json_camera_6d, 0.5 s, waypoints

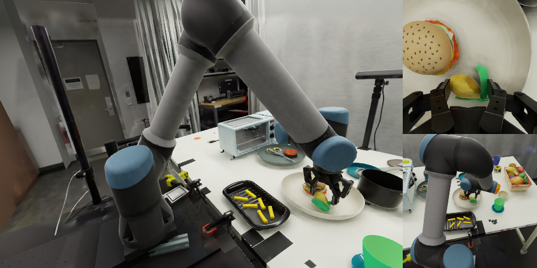R 423 213 563, 14 94 30, 49 20 -85, 52. Camera 478, -14 -94 -30
{"arm": {"position": [0.423, 0.213, 0.563], "rotation": [0.859, -0.266, 0.437, 0.492, 0.198, -0.848], "gripper": 0.052}}

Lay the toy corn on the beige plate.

{"arm": {"position": [0.421, 0.217, 0.566], "rotation": [0.860, -0.265, 0.437, 0.492, 0.199, -0.848], "gripper": 0.070}}
